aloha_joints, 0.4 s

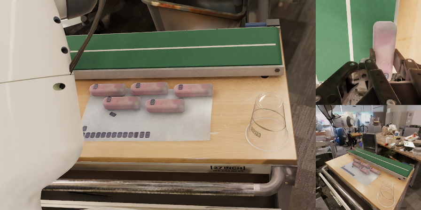R joints 11 41 20 -84 -15 122 -55, 635 318 92, -1 1 -100, -100 -1 1, 30. Camera -120 -195 697, 66 22 -72, 15 -98 -16
[0.189, 0.718, 0.349, -1.474, -0.263, 2.128, -0.962, 0.35]

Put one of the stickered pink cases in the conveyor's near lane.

[0.217, 0.786, 0.333, -1.391, -0.279, 2.111, -0.953, 0.00]
